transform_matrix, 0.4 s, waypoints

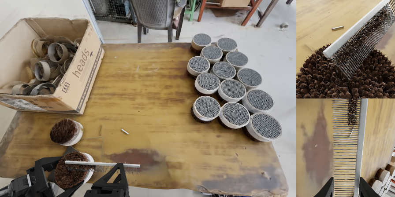R 421 57 103, 71 6 -70, 70 7 71, 29. L 417 197 47, 58 -69 -44, -77 -64 0, 76. Camera 444 -28 443, 46 8 -89, 6 -100 -6
right matrix: -0.089 0.699 0.709 0.421 0.996 0.069 0.057 0.057 -0.009 0.712 -0.703 0.103; gripper: 0.029
left matrix: 0.280 -0.767 0.577 0.417 -0.337 -0.641 -0.690 0.197 0.899 -0.002 -0.438 0.047; gripper: 0.076

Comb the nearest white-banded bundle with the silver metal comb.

right matrix: -0.065 0.695 0.716 0.390 0.997 0.077 0.016 0.051 -0.044 0.715 -0.698 0.127; gripper: 0.010
left matrix: 0.269 -0.765 0.584 0.418 -0.333 -0.643 -0.689 0.197 0.904 -0.009 -0.428 0.049; gripper: 0.060
